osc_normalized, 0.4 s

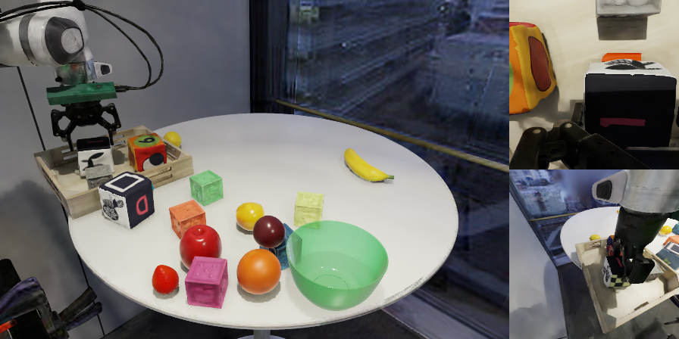R 440 371 70, -2 0 -100, -94 34 1, 88. Camera 185 -490 448, 60 64 -48, 72 -69 0

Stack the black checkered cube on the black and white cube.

[-0.002, -0.002, 0.005, 0.000, 0.000, 0.000, -1.00]
